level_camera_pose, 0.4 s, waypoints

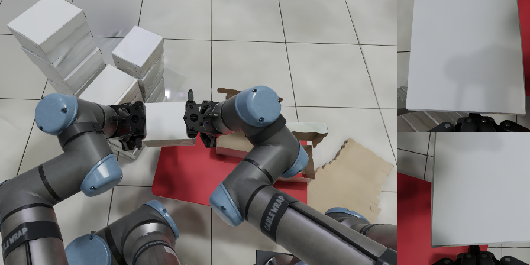R 15 700 352, -35 89 30, -6 -34 94, 1. L -150 700 345, 31 89 34, 6 34 -94, 0. Camera 886, 2 90 43, 100 -2 0
R504675338465589530494466594001 L463675336531589534506534406000

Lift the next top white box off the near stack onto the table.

R510705328477588541527466590000 L471706340542588520473534410000
